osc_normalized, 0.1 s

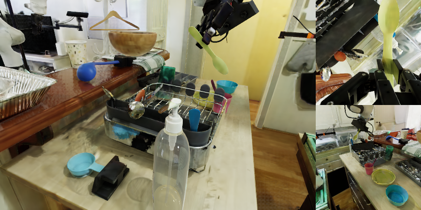R 501 103 330, 3 77 -64, -70 47 54, 18. Camera 399 615 390, 36 -82 -44, -91 -42 3

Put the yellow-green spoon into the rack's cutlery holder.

[-0.003, 0.080, 0.017, 0.018, -0.091, 0.068, 1.00]
